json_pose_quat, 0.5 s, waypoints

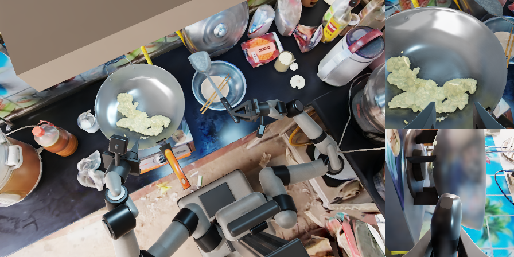R 362 -141 212, 33 94 -5, 7 3 100, 17. L 366 234 438, 67 -56 -50, -64 -77 0, 27. Camera 127 155 1231, 24 -12 -96, -45 -89 0
{"right": {"position": [0.362, -0.141, 0.212], "rotation": [0.097, 0.139, 0.710, 0.684], "gripper": 0.017}, "left": {"position": [0.366, 0.234, 0.438], "rotation": [0.171, 0.814, -0.294, 0.472], "gripper": 0.027}}

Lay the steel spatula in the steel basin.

{"right": {"position": [0.369, -0.182, 0.114], "rotation": [0.105, 0.151, 0.701, 0.689], "gripper": 0.000}, "left": {"rotation": [0.170, 0.814, -0.293, 0.472], "gripper": 0.028}}
